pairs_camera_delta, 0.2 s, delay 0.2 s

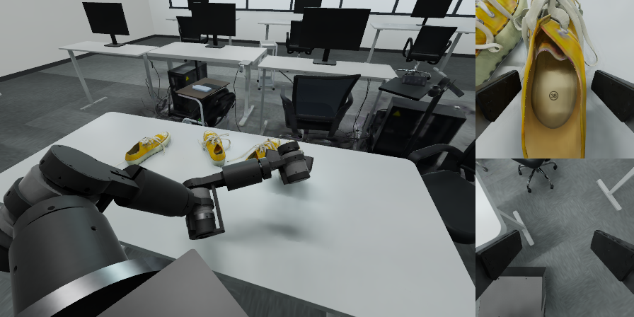R 630 405 266, 38 49 79, 66 45 -60, 86. L 200 35 896, 21 21 95, 95 19 -25, 86. Base. Head 49 38. Camera 610, 0 -79 -61

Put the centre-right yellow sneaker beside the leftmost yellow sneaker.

R: position x=+0 y=+0 z=+0 rotation rx=+0.0 ry=+0.0 rz=+0.1 | L: position x=-11 y=-56 z=-50 rotation rx=-0.4 ry=+0.4 rz=+1.1
